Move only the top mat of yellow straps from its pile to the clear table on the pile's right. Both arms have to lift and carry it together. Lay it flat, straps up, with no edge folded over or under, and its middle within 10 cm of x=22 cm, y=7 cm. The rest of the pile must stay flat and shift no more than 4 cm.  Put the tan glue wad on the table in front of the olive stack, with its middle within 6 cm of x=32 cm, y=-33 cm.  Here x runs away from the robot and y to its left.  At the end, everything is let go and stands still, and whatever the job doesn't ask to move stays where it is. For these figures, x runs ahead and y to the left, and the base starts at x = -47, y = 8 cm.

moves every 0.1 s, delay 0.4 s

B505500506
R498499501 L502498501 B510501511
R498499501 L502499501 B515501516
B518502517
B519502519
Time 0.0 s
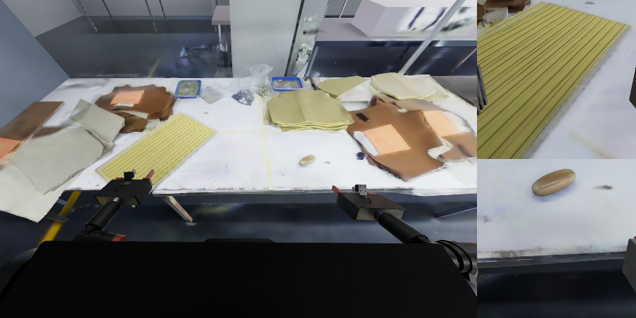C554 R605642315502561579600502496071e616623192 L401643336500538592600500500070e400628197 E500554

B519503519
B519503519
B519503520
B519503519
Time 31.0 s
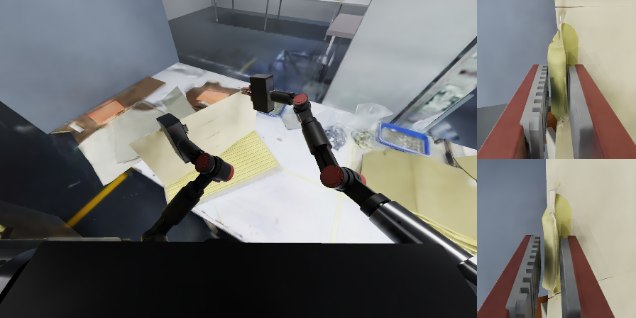C554 R503598421435529571518596478009e565589300 L430597355436528572518596478009e440621264 E500554

B486487483
B485488483
B485488483
B485488483
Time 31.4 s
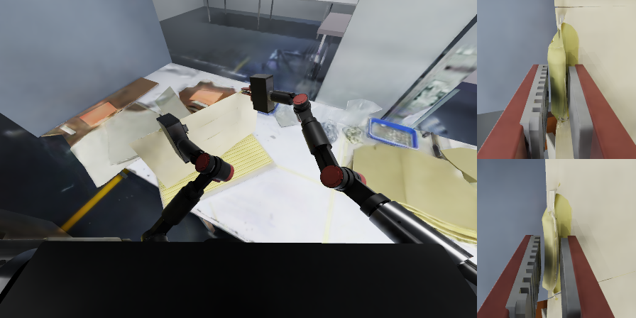C554 R504600424436529571518596478009e566591302 L431599359437528572518596478009e441623268 E500554

B486487483
B486487483
B486487483
B485488483
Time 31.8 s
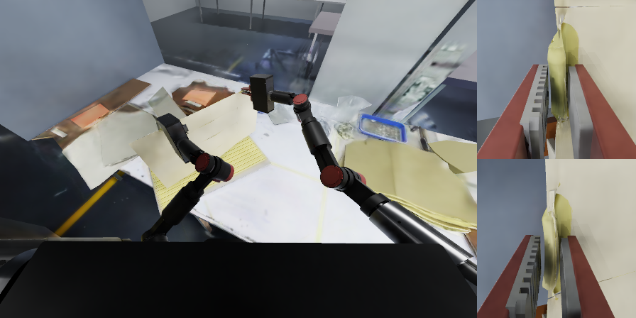C554 R505601424436529571518596478009e568592302 L433600358436528572518596478009e443624267 E500554

B485488484
B485488484
B486487484
B486487483
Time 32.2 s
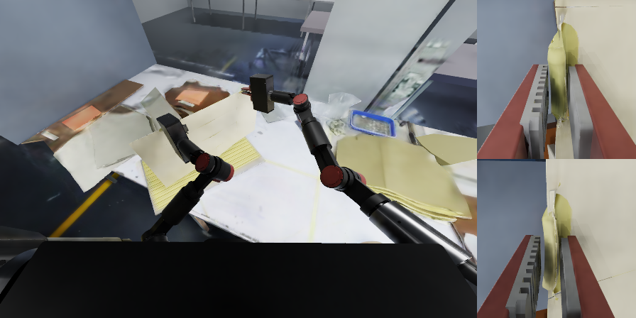C553 R507595420437529572518596478009e567586297 L433594355437528573518596478009e442618264 E500554

B486487483
B486488483
B485488483
B485488483
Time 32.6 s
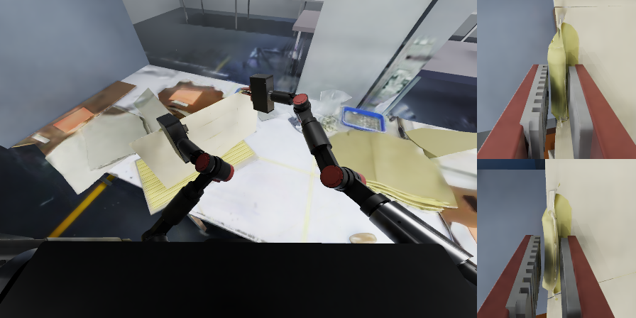C555 R506599422436529571518596478009e568590299 L433598356437528572518596478009e442622265 E500554

B485487483
B486487483
B486487483
B486487483
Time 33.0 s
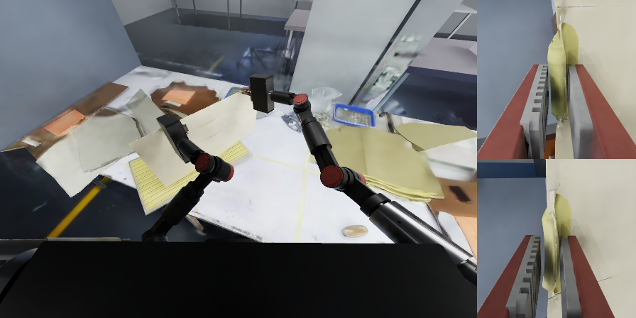C554 R507597421437529572518596478009e567588298 L434596356438528573518596478009e442620265 E500554

B486488483
B485488483
B485488483
B485487483
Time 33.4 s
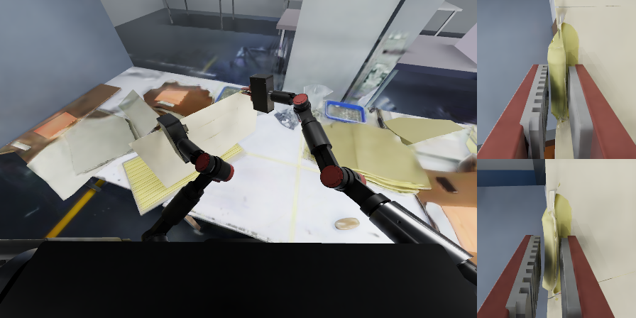C554 R506599424437529572518596478009e566590301 L432598360438528573518596478009e441623268 E500554

B486487483
B486487483
B486487483
B486487483
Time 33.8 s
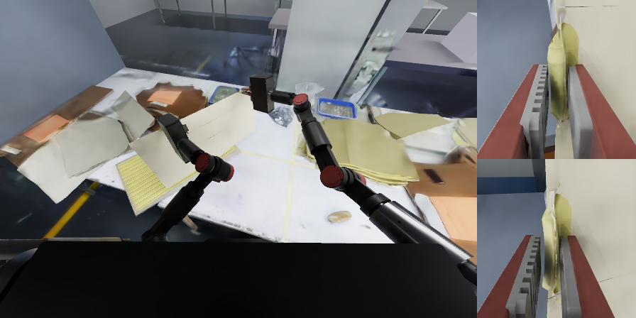C554 R506601422437529572518596478009e566592299 L432600357437528573518596478009e441624266 E500554

B486487483
B486487483
B485487483
B485488484
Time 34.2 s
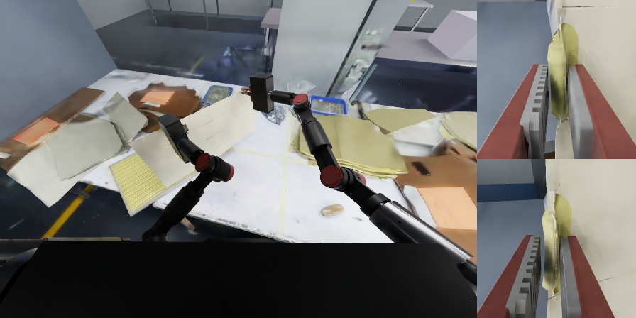C554 R502596423437529572518596478009e562587300 L429595359438528573518596478009e437619267 E500554

B485488483
B489491488
B493494493
hold
